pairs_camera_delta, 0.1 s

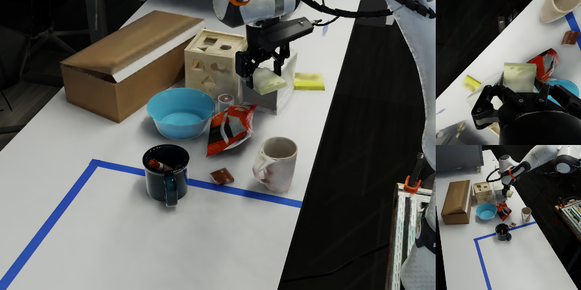R 114 -161 1514, 7 77 64, -83 40 -39, 79. Camera 920, 0 -80 -60

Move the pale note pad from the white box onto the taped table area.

position x=-1 y=+25 z=-52 rotation rx=-0.3 ry=-3.3 rz=-3.0 grip=-40
